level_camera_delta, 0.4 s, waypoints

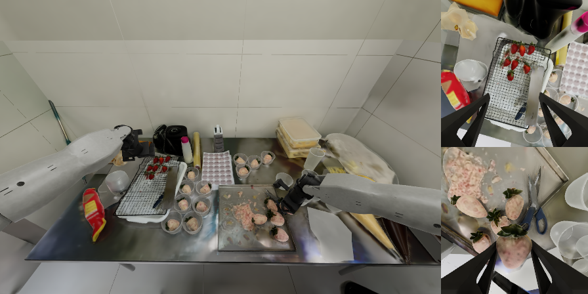R 317 674 364, -12 99 12, 74 1 67, 57. L -384 511 534, -10 91 41, 97 0 25, 89. Base. Camera 780, 0 64 77, 100 0 0

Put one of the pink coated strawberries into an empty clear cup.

R625498599500502499499 L500500500500500500500
